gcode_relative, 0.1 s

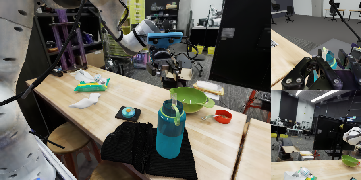R 414 -281 286, -76 -61 -20, -62 78 -4, 45. Camera -24 -457 478, 71 53 -46, 59 -81 -2

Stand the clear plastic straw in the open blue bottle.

G91 G1 X1.7 Y0.7 Z5.2 A0.1 B0.0 C0.1 S44.6
